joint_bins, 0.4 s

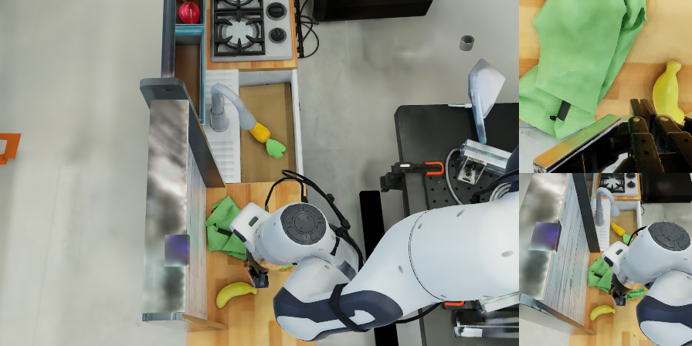R joints 23 61 -14 -98 54 169 -39, 666 64 86, 27 2 -96, -10 99 0, 2. Camera 643 230 1148, 0 -33 -94, -100 -1 0

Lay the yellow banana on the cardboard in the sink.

125 127 135 135 123 126 106 174
